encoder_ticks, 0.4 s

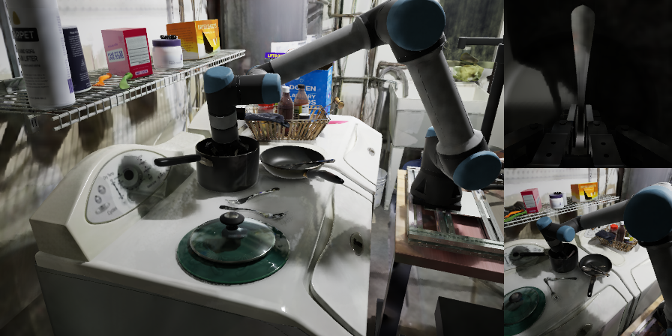R joints -161 -59 83 -111 -107 101, 603 279 41, 4 -29 -96, -99 -16 1, 6. Camera 182 1233 467, 32 -87 -38, -94 -34 0
221,1377,2996,784,833,3192,6

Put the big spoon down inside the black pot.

221,1374,2996,784,833,3192,26
